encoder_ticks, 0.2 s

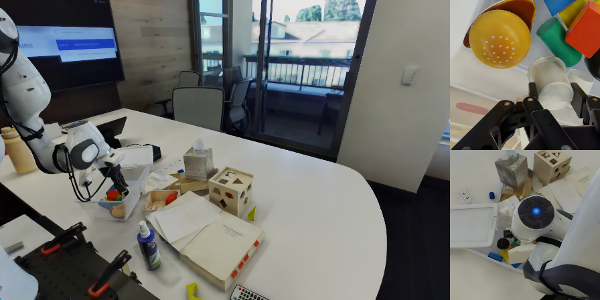R joints 56 49 -18 -127 24 182 53, 483 254 78, 27 -9 -96, 55 83 8, 40. Camera 8 -525 666, 77 45 -45, 50 -87 -1
2684,2610,1838,605,2315,4120,2654,40

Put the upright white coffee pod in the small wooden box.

2805,2469,1737,501,2316,4051,2668,0
